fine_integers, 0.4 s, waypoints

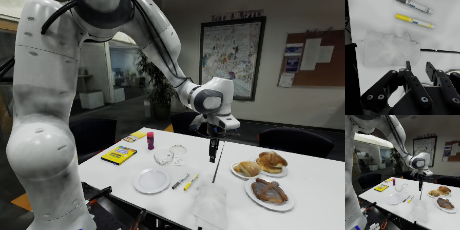R 485 -255 171, -1 4 -100, 98 20 0, 36. Camera -104 -444 552, 79 54 -29, 56 -83 -1
48507,-25500,17134,-19643,-24134,-394,3625

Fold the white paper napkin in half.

49314,-27295,13233,-21092,-23225,70,3589
